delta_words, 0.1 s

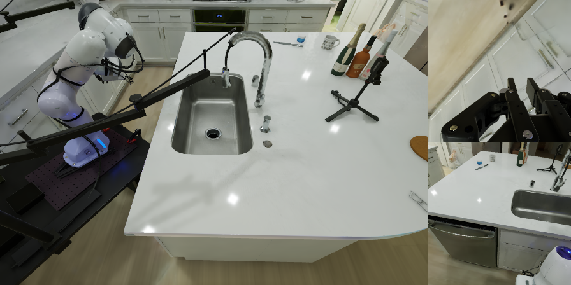R -765 720 1202, -53 81 26, -73 -27 -63, 21. Camera 705, 0 75 66, 100 0 0

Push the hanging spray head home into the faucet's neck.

R right 86 up 31 near 14 cw 8 tipright 1 open 1
